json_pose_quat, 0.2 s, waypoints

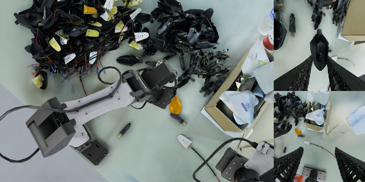R 261 -208 267, 50 14 -86, 18 -98 -6, 82. L 293 68 97, 28 -33 -90, 17 -91 38, 37. Camera 77 6 1052, 18 15 -97, 65 -76 0
{"right": {"position": [0.261, -0.208, 0.267], "rotation": [0.052, -0.960, -0.077, -0.262], "gripper": 0.082}, "left": {"position": [0.293, 0.068, 0.097], "rotation": [0.184, 0.969, 0.110, 0.124], "gripper": 0.037}}

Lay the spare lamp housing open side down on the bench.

{"right": {"position": [0.269, -0.171, 0.256], "rotation": [0.099, -0.914, -0.191, -0.345]}, "left": {"position": [0.278, 0.059, 0.111], "rotation": [0.229, 0.953, 0.199, 0.014], "gripper": 0.026}}
